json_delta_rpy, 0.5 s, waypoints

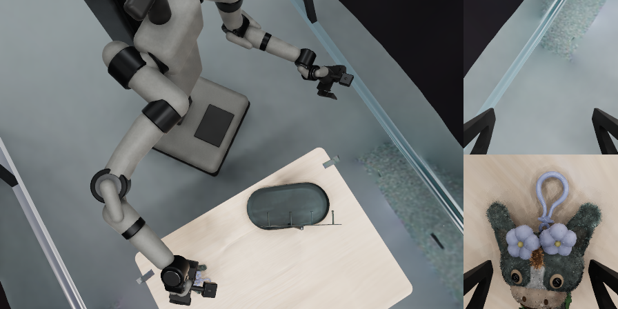R 352 -634 34, 6 2 -100, 24 -97 0, 89. L 598 276 -72, 75 11 -66, -2 -98 -20, 89. Base. Camera 392 -360 1113, -7 16 -98, 91 41 0

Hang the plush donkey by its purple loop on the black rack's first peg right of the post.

{"right": {"position": {"x": 0.9, "y": 0.8, "z": -12.1}, "rotation": {"roll": 0.2, "pitch": -0.3, "yaw": 0.0}}, "left": {"rotation": {"roll": 0.0, "pitch": 0.1, "yaw": 0.1}}, "base": {"forward": -0.1, "left": 0.0, "turn_left": 0.0}}
